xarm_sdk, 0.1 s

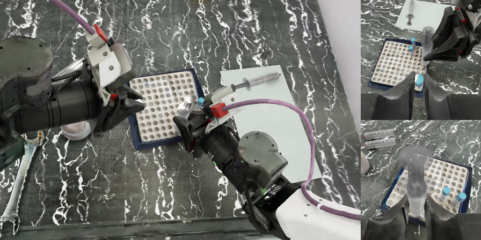R 292 -71 126, 79 59 -17, 60 -80 -1, 21. L 265 19 229, 42 -86 -28, -90 -44 -1, 14. Camera 23 15 703, 41 -13 -90, 1 -99 14
right.set_servo_cartesian([292.4, -71.0, 126.4, -175.4, -79.9, 32.2])
right.set_gripper_position(196)
left.set_servo_cartesian([265.5, 19.5, 229.2, -178.7, -73.8, -65.3])
left.set_gripper_position(128)

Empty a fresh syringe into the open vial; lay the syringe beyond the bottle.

right.set_gripper_position(0)
left.set_servo_cartesian([267.9, 13.3, 231.6, -179.6, -73.2, -63.6])
left.set_gripper_position(0)
